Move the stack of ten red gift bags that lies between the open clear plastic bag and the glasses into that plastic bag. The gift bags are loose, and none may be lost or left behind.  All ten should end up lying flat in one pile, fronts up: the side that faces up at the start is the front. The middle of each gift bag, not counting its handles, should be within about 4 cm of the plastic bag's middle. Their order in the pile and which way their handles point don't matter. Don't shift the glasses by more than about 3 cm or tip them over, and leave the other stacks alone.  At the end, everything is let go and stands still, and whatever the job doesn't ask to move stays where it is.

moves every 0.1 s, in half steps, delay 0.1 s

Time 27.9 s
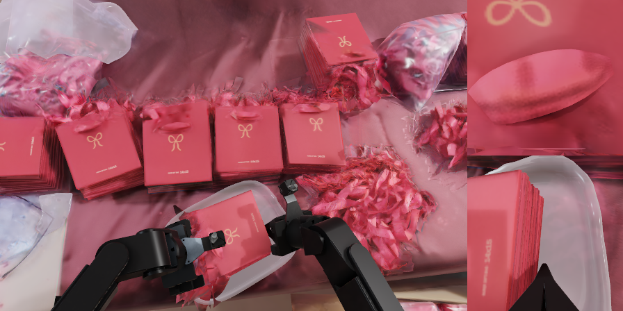C565 R538701304450582527583538540000e599644224 L502700287540591513529501404082e433643225

hold
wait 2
R508484503 L496486498
R516470506 L490470495
R523440512 L486440497
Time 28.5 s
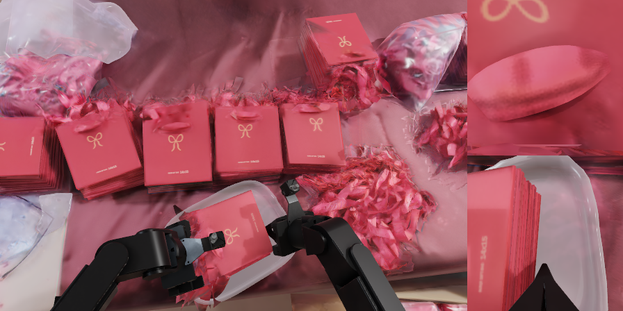C565 R541700304451583525584538539000e600643223 L501699286539592511528500404082e431643225

R517414516 L484420498503498494500
R512392519508496503520 L482398502507498489500
R512386519508496503520 L476390500509500489500
R520392518506498501535 L472394497509500487500
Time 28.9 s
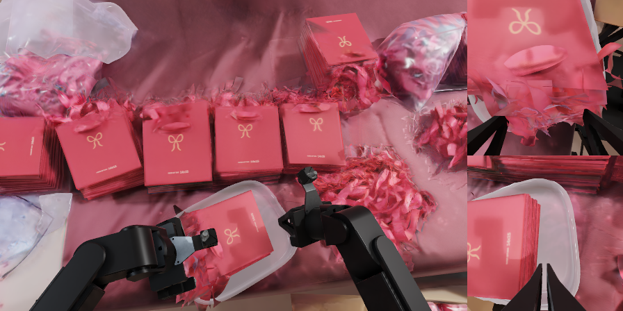C565 R545686305450583525584538538012e605639224 L498686284542590510529498404082e426642223

R521400516506498501522 L472398497511500485500
R507440511506498501511 L482434502509500491500
R495474506 L493468507507498495500e482486502
R490498497 L501488506e493490505
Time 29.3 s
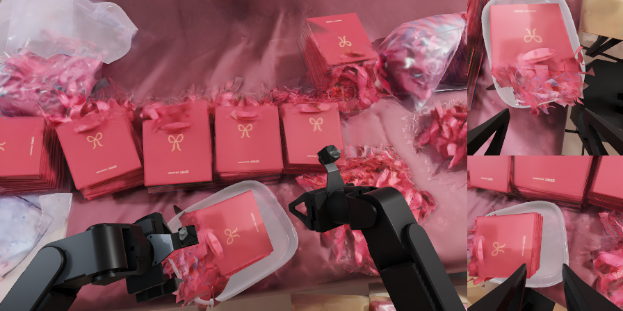C565 R550671308451583527584537539039e609634225 L493672282548587514529499404082e418641220

R490500495 L498496502
R490500495 L497490506
R490500495 L499490506
R492500495 L499490506
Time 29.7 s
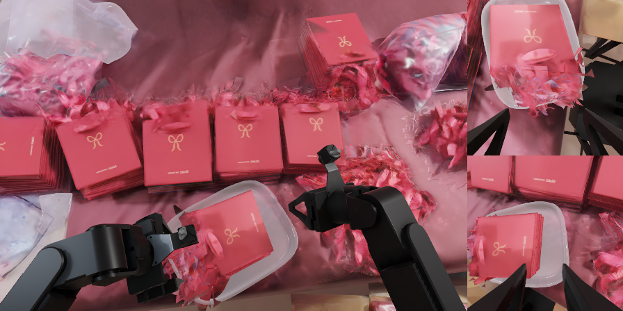C565 R549670308450582527584537540039e609634225 L493672282548586513529498404082e418640220

R496502498 L500492504
L500496502
hold
hold
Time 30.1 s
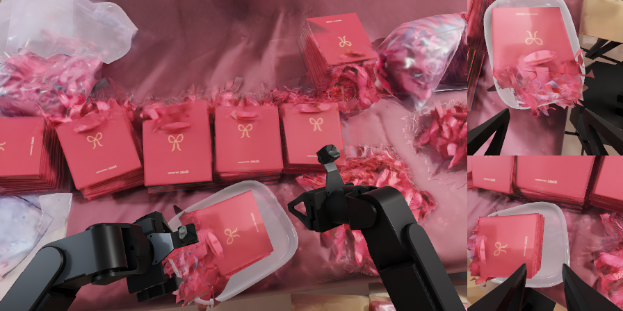C565 R549670308450582528584537540039e609634225 L493671282549586514529499404082e418640220

hold
hold
hold
hold
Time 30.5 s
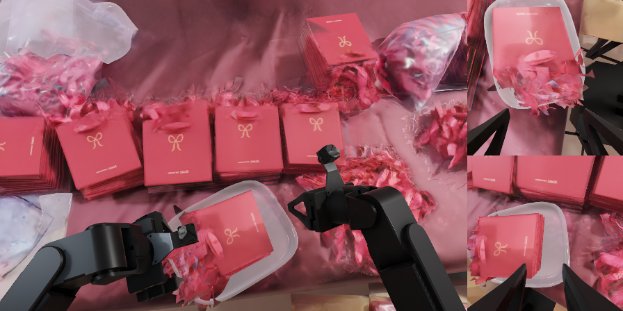C565 R549670308450582528584537540039e609634225 L493671283548586514529499404082e418640220

hold
hold
hold
hold
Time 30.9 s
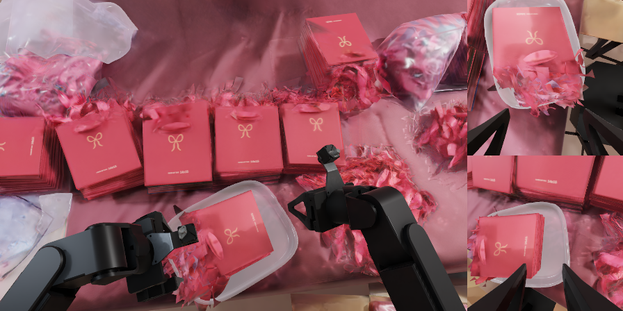C565 R549670308450582527584537540039e609634225 L493671283548586514529499404082e418640220

hold
hold
hold
hold
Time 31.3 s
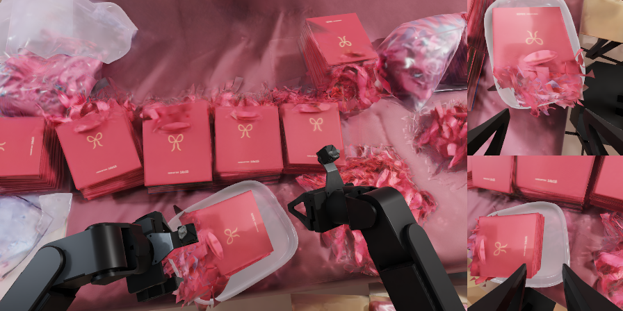C565 R549670308450582527584537540039e609634225 L493671283548586514529499404082e418640220

done
